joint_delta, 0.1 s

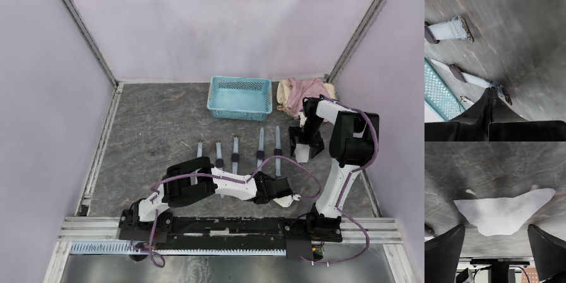R joints -3 122 84 -61 1 2, 320 -320 12, -17 1 -99, -8 -100 0, 82. L joints -78 126 82 -17 -31 48, 204 -135 16, 57 -30 -76, -67 36 -65, 2. Camera -128 25 869, 50 6 -87, 6 -100 -3

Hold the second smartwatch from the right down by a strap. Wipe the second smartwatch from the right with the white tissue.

R499508498504500504490 L502504495492514502501
